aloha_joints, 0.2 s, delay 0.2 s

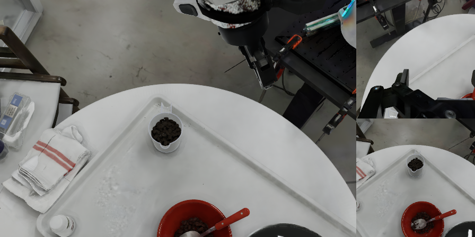R joints -11 -3 -5 -136 10 115 4, 399 -73 315, -25 25 -93, 44 89 12, 88. Camera 740 80 831, -29 -31 -90, -73 69 0
[-0.190, -0.054, -0.089, -2.379, 0.168, 2.008, 0.077, 1.00]

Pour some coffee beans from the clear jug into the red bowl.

[-0.410, 0.291, -0.127, -2.228, 0.669, 2.001, 0.222, 1.00]
